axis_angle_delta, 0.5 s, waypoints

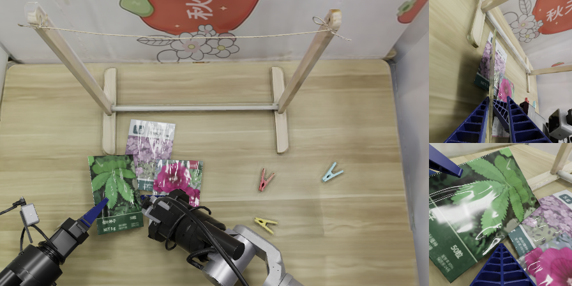R 301 93 8, 50 73 -46, 82 -57 0, 0. L 292 174 75, 73 -57 -38, 7 -50 87, 27. Camera 215 -70 954, 21 -2 -98, -7 -100 0

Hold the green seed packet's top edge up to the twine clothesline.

right position: -0.2 -0.1 -0.2; rotation: -0.55 0.80 0.23 0.5
left position: -0.1 0.9 -1.6; rotation: 0.99 0.16 0.03 4.9; gripper: 0.0
